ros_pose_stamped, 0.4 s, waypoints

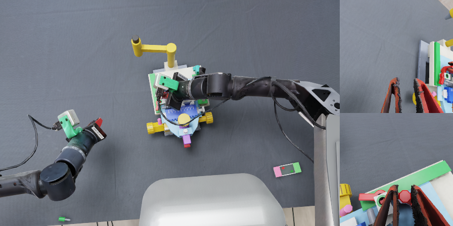R 478 41 133, 25 68 -69, 94 -34 0, 12. L 386 236 197, 71 -25 -66, 18 -84 51, 19. Camera 169 47 1035, 26 -3 -97, -10 -99 0
right_pose: {position: {x: 0.4783, y: 0.0410, z: 0.1328}, orientation: {x: -0.752, y: -0.531, z: -0.321, w: 0.224}}
right_gripper: {position: 0.0116}
left_pose: {position: {x: 0.3862, y: 0.2365, z: 0.1970}, orientation: {x: 0.891, y: 0.185, z: 0.356, w: 0.213}}
left_gripper: {position: 0.0188}

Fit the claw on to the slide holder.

right_pose: {position: {x: 0.4792, y: 0.0357, z: 0.1330}, orientation: {x: -0.752, y: -0.532, z: -0.321, w: 0.221}}
right_gripper: {position: 0.0087}
left_pose: {position: {x: 0.3862, y: 0.2365, z: 0.1970}, orientation: {x: 0.890, y: 0.186, z: 0.357, w: 0.214}}
left_gripper: {position: 0.0177}
